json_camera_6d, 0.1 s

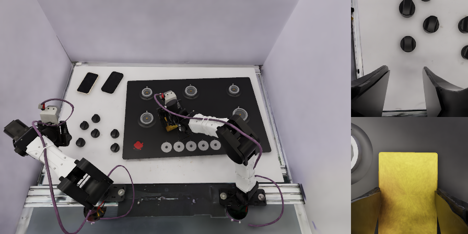R -31 1 1081, -36 -25 90, 89 -38 25, 70. L -467 80 886, 1 -26 96, 100 2 -1, 46. Camera 992, 2 -50 -87
{"right": {"position": [-0.031, 0.001, 1.081], "rotation": [-0.284, -0.889, -0.359, 0.888, -0.385, 0.252], "gripper": 0.070}, "left": {"position": [-0.467, 0.080, 0.886], "rotation": [0.019, -0.965, -0.262, 1.000, 0.022, -0.006], "gripper": 0.046}}

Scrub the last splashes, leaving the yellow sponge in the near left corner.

{"right": {"position": [-0.019, 0.002, 1.096], "rotation": [-0.329, -0.896, -0.298, 0.884, -0.403, 0.238], "gripper": 0.028}, "left": {"position": [-0.467, 0.080, 0.886], "rotation": [0.020, -0.965, -0.262, 1.000, 0.022, -0.006], "gripper": 0.046}}
